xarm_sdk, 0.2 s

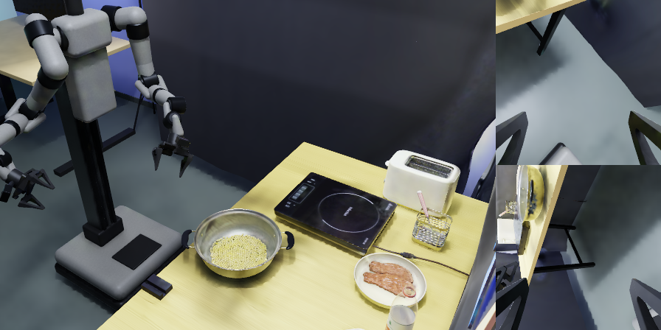R 252 -429 137, 84 26 -48, -37 -39 -85, 89. L 508 -100 152, 29 -73 -62, -62 -64 46, 89. Base. Camera 1493 -1079 1107, -46 69 -56, 83 55 0
right.set_servo_cartesian([251.8, -428.7, 137.2, -119.8, -13.2, -65.4])
right.set_gripper_position(844)
left.set_servo_cartesian([508.1, -100.2, 151.8, 143.1, -39.4, -18.5])
left.set_gripper_position(844)
base.move(0.0, 0.0, 0.0)

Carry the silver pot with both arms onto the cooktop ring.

right.set_servo_cartesian([251.8, -428.6, 137.3, -119.8, -13.2, -65.5])
left.set_servo_cartesian([508.0, -100.2, 151.7, 143.1, -39.4, -18.5])
left.set_gripper_position(841)
base.move(8.8, 4.5, -0.3)
